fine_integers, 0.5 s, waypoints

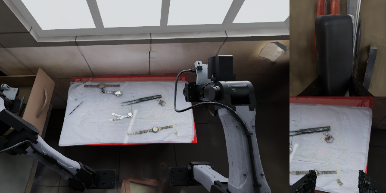R 295 -205 275, 49 17 -86, 8 -99 -15, 49. L 344 673 63, 18 40 -90, 8 -92 -39, 31. Camera 7 -25 821, 45 0 -89, -3 -100 -2
29503,-20460,27482,-28814,-595,-7592,4898,34407,67307,6307,-27181,-515,-2685,3057

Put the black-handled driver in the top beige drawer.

29461,-20465,27489,-28802,-549,-7503,4970,34535,67307,6532,-27068,-500,-2765,4065
